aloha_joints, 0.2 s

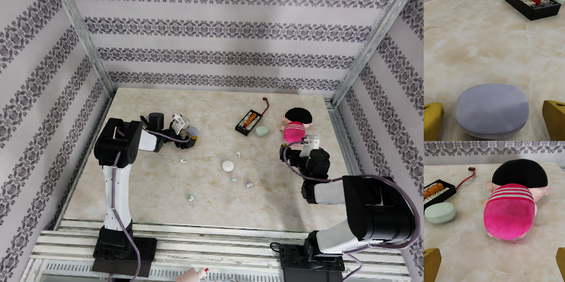R joints 1 89 18 51 1 2, 380 -305 101, 94 -1 -34, -2 -100 -1, 93. L joints -3 130 64 32 46 24, 488 135 25, 50 -77 -40, -83 -56 2, 79. Camera -122 17 837, 57 2 -82, 5 -100 1
[-0.050, 2.263, 1.119, 0.563, 0.800, 0.413, 0.85, 0.010, 1.547, 0.318, 0.887, 0.017, 0.028, 1.00]

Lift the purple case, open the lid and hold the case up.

[-0.060, 2.264, 1.120, 0.585, 0.775, 0.390, 0.84, 0.010, 1.547, 0.318, 0.887, 0.017, 0.028, 1.00]
